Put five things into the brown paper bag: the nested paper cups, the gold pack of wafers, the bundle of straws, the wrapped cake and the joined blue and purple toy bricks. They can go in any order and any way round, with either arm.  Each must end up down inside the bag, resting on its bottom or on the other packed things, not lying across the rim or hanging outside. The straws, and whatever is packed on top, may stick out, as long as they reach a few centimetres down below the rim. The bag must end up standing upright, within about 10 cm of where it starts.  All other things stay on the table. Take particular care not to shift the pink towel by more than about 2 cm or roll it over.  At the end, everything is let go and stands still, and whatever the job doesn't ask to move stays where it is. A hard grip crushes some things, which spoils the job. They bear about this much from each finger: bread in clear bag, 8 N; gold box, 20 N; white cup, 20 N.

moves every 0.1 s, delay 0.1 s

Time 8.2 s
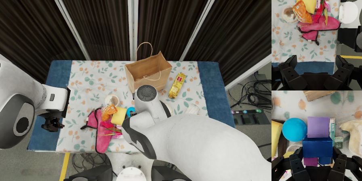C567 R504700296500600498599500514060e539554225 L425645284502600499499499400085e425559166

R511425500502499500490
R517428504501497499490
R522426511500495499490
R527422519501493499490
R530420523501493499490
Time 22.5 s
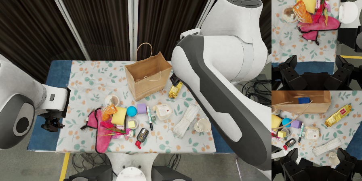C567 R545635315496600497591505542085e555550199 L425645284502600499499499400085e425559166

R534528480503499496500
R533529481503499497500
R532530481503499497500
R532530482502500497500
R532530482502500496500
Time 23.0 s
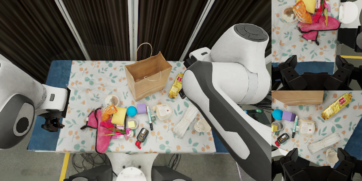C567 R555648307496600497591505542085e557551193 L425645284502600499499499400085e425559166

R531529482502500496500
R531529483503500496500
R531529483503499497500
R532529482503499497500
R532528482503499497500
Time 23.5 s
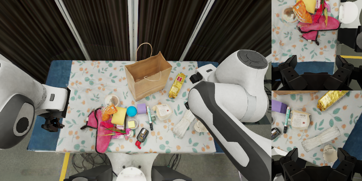C567 R563661300496600498591504542085e558551191 L425645284502600499499499400085e425559166

R532528482502500496500
R532528483502500496500
R532528484502499496500
R532529484502499497500
R526520491502499497500
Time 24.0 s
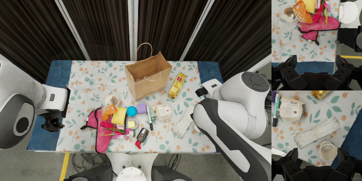C567 R572673291497600499591503542085e558551190 L425645284502600499499499400085e425559166

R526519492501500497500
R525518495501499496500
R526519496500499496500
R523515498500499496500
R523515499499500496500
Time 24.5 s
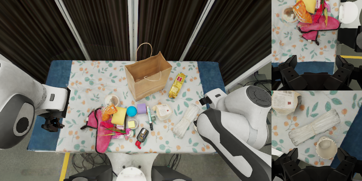C567 R577680286496600501591503542085e559551190 L425645284502600499499499400085e425559166

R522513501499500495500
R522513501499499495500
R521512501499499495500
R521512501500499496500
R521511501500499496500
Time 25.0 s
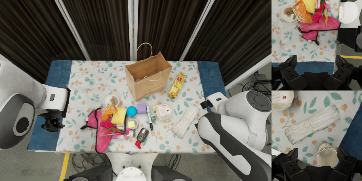C567 R579684284497600500591503542085e559551192 L425645284502600499499499400085e425559166

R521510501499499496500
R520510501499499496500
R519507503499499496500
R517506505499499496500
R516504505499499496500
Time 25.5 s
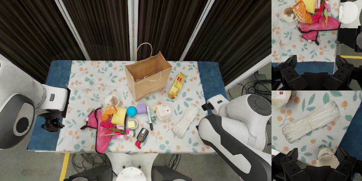C567 R581687283496600501591503542085e560551194 L425645284502600499499499400085e425559166

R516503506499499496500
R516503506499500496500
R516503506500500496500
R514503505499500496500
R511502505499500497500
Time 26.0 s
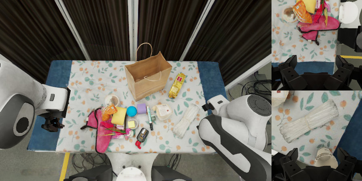C567 R583688283498600501591502542085e560551195 L425645284502600499499499400085e425559166

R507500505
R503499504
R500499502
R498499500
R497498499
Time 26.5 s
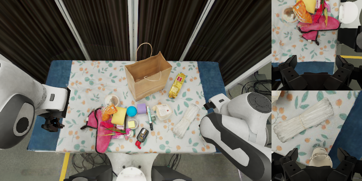C567 R586688284500600500591500542085e559551198 L425645284502600499499499400085e425559166

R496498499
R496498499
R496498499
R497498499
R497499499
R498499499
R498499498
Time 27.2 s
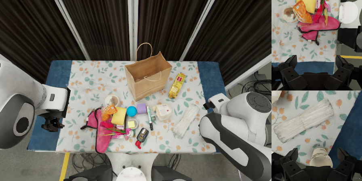C567 R586688284500600500591500542085e559551198 L425645284502600499499499400085e425559166

R498499498
R498499498
R498499498
R498499498
R498499499
R507498487
R515498476
R522499467
R526499462
R521501469
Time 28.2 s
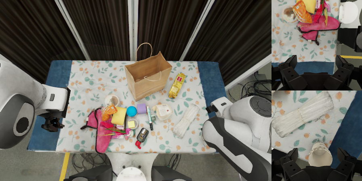C567 R589689279501600498591499541085e559551195 L425645284502600499499499400085e425559166

R515502477502499502500
R510507485502498501500
R508512490502497501500
R507521494502497501500
R507528496
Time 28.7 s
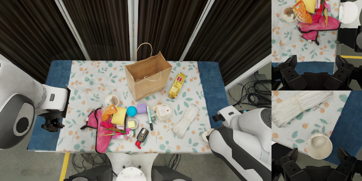C567 R593690271500600499591500540085e559551190 L425645284502600499499499400085e425559166

R507532498
R508530500
R508528501
R508525503
R508523503
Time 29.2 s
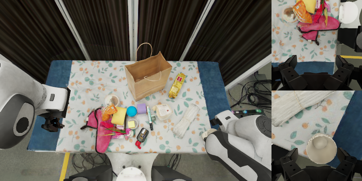C567 R593697270500600501591500542085e561551195 L425645284502600499499499400085e425559166

R509521503
R509520502
R508521501
R508521500
R508520500497499499500
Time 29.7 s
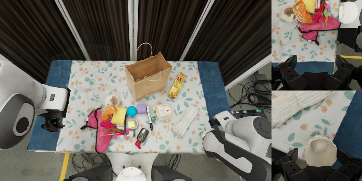C567 R593700270499600503591500541085e562551202 L425645284502600499499499400085e425559166

R508517499497499499500
R509514499497499498500
R510512499497499499500
R510511499
R510510499
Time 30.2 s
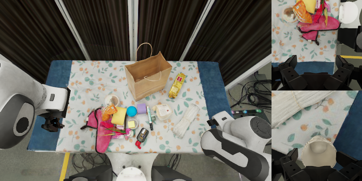C567 R592702270499600502591500542085e562551206 L425645284502600499499499400085e425559166

R510510499498499498500
R509509499498499498500
R506507498
R502505497
R499504495
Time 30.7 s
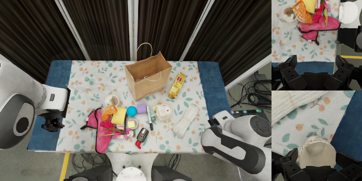C567 R595704272501600502590498543085e562551210 L425645284502600499499499400085e425559166

R496503494
R495503493
R495503493
R495503493
R494497493
R494492493
R493487492
R493482492
R492477492
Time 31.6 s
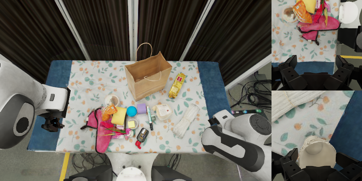C567 R596704272502600500590499544085e562552211 L425645284502600499499499400085e425559166

R492472494
R492469496502502501500
R493466498503502501500
R494471498503502500500
R496476498503502500500
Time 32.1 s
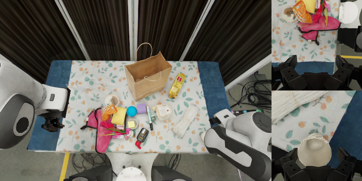C567 R595700270500600498590501544085e562551204 L425645284502600499499499400085e425559166

R497481497503502499500
R497485496502502499500
R497486496
R497487496
R497486498503501499500
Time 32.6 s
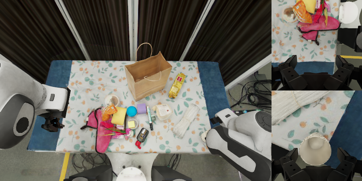C567 R595698270500600497590502543085e562551200 L425645284502600499499499400085e425559166

R497487501504501500500
R496489503504500500500
R497491504504500500500
R498494504
R499497503
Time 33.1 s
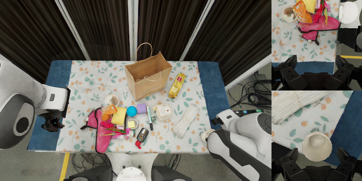C567 R594695269500600500591500542085e561551194 L425645284502600499499499400085e425559166

hold
R501502501
R502503500
R502503500
R501508500
R501513500
R501519500
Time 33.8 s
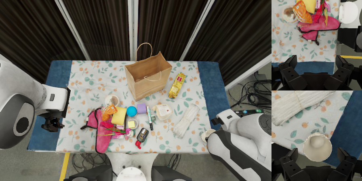C567 R593694270500600501591500542085e560551193 L425645284502600499499499400085e425559166

R502523501
R503521502
R504521502
R503520503
R503519504
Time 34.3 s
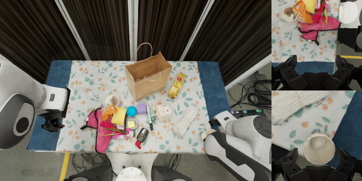C567 R593698269501600501591499542085e561551198 L425645284502600499499499400085e425559166

R503519503
R504518503
R505518502
R505517502
R506514502
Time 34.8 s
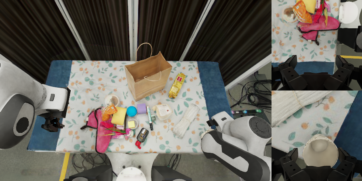C567 R592702269500600501591500541085e562551204 L425645284502600499499499400085e425559166

R506511502
R507508502
R507507503
R507506503
R507506503
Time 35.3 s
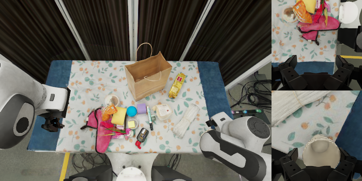C567 R592704269500600500591500541085e562551207 L425645284502600499499499400085e425559166

R506506503
R505505502
R504503502
R503501502
R502499502
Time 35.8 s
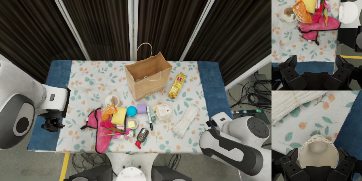C567 R593706269500600500591500542085e562551210 L425645284502600499499499400085e425559166

hold
R499498500
R498499499
R498499499
R498499499
R498499499
R498499499
R498499499
R498499499
R498499499
R498499499
R498499499
R498499499
R498499499
R498499499500500501482
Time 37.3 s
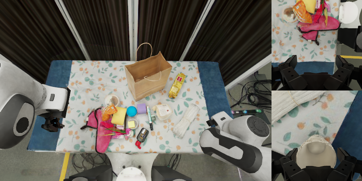C567 R594706270501600500591499542085e562552211 L425645284502600499499499400085e425559166

R498498499500500501482
R498498500500500500483
R499498501
R499498501
R499498501
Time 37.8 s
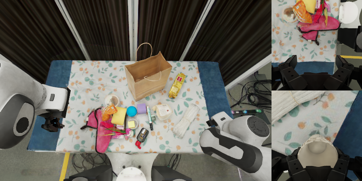C567 R594706270500600500591500542067e562552211 L425645284502600499499499400085e425559166

hold
hold
hold
hold
hold
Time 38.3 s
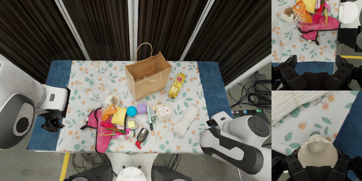C567 R593705270500600500590500543067e562551210 L425645284502600499499499400085e425559166

R501489499
R501478499
R501455501
R502435503
R496423513503501501500
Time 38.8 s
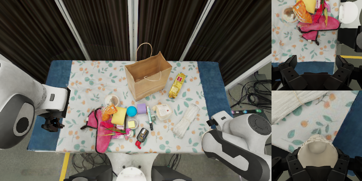C567 R593700269501600497590501543067e562551202 L425645284502600499499499400085e425559166

R490418522504501500500
R479427535504500500500
R471439545
R463451554
R458459560
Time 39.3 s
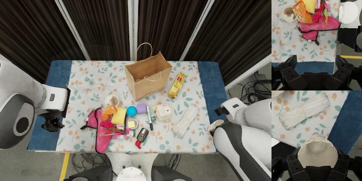C567 R589673277502600502591497542067e558555176 L425645284502600499499499400085e425559166

R457462563
R458463564497500501500
R460466566496501501500
R460468568496501501500
R459469569496500501500
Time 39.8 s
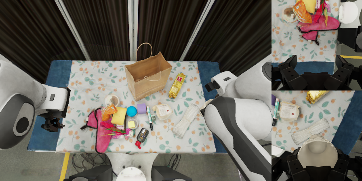C567 R575654295503600504591496542067e559554180 L425645284502600499499499400085e425559166

R458470570496500502500
R458473568496500502500
R459475566496500502500
R461481560496500502500
R463486555496499502500
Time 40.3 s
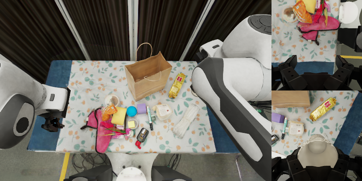C567 R563639314504600504591495542067e557551194 L425645284502600499499499400085e425559166

R462491551496499502500
R460493548497499502500
R457496547497500502500
R454498546497500502500
R451501545497500502500
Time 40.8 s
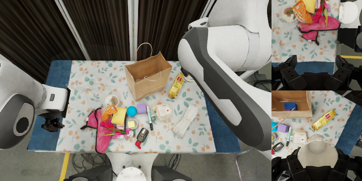C567 R553631327504600504591494542067e554550206 L425645284502600499499499400085e425559166

R449504544497499502500
R447508542497499502500
R446511541497499503500
R445515538497499503500
R444518536497499503500
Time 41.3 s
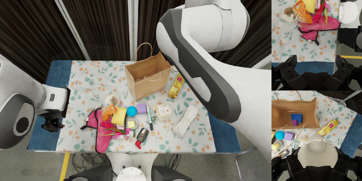C567 R539627337505600504591494541067e549551216 L425645284502600499499499400085e425559166

R445520533497499502500
R449522529496499502500
R454522526496499503500
R464520521497499503500
R469519519497500503500
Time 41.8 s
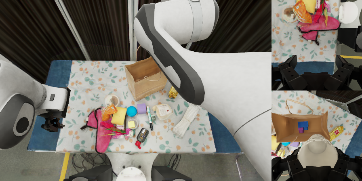C567 R525629344506600503591493542067e545553224 L425645284502600499499499400085e425559166

R471519516497500503500
R470519515497499503500
R470519515497499503500
R470519514497499503500
R471520514497499503500
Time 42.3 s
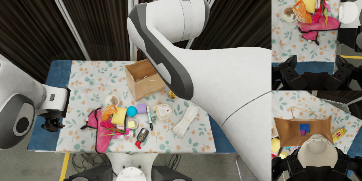C567 R521630346506600503591493541067e544554227 L425645284502600499499499400085e425559166

R472520514497499503500
R473520514497499503500
R475519513497499503500
R478518512497499503500
R479517511497499503500
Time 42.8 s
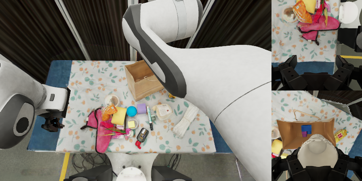C567 R518631347506600503591493541067e542555229 L425645284502600499499499400085e425559166

R480517511497499503500
R484517510498499502500
R490515508
R496512505
R500507503
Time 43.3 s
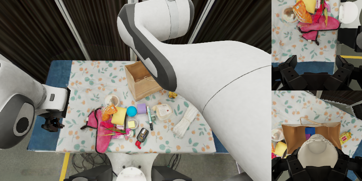C567 R513634349504600501591496542067e541557232 L425645284502600499499499400085e425559166

R502501501
R503497499
R502496498
R501497497
R500498497
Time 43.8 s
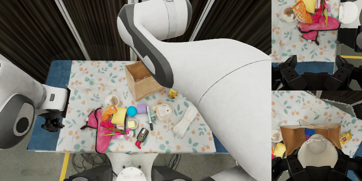C567 R513636351504600501591496541067e540558234 L425645284502600499499499400085e425559166

R500499496
R501499496
R501499497
R502499497
R501501496
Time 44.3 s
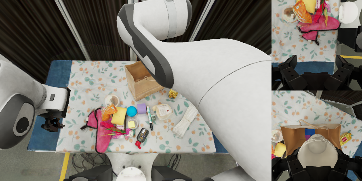C567 R513635351504600501591496542067e540557234 L425645284502600499499499400085e425559166

R501502496
R501502497
R500502498
hold
hold
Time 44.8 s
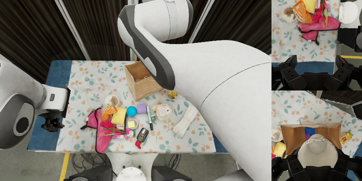C567 R513635350503600501591496542067e540557233 L425645284502600499499499400085e425559166

hold
hold
R500512501
R501526501
R502538500500500499500
R503546500
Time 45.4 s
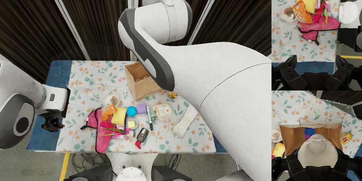C567 R513638350503600502591496542067e540557233 L425645284502600499499499400085e425559166

R503548501500499498500
R503548504500499497500
R503548506500499497500
R504549507500499496500
R504549508501499496500
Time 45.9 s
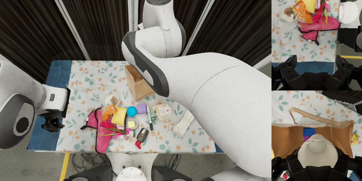C567 R514654348503600502590496543067e540558234 L425645284502600499499499400085e425559166

R505549508501499495500
R506549508501499495500
R506549509501499495500
R506549509501499494500
R507549510501500494500
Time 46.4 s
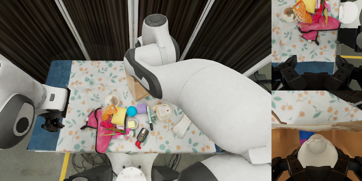C567 R515671348505600503590494544067e538560239 L425645284502600499499499400085e425559166

R506536510501500495500
R505534510501501495500
R506530510501501495500
R506529509501501495500
R505524509501501495500
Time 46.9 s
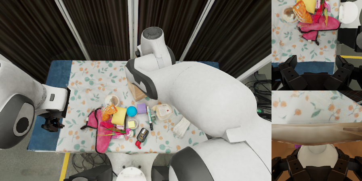C567 R516683348507600504589492545067e536564244 L425645284502600499499499400085e425559166

R505523509501502495500
R505521509501502496500
R504520509501501496500
R504519509501501496500
R505519509501501496500
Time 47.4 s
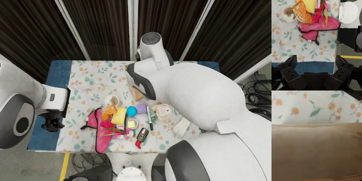C567 R516689349509600505589490544067e535565247 L425645284502600499499499400085e425559166

R505519508501501496500
R504520508501501496500
R504520507500501496500
R503516507500501496507
R503513507500501497507
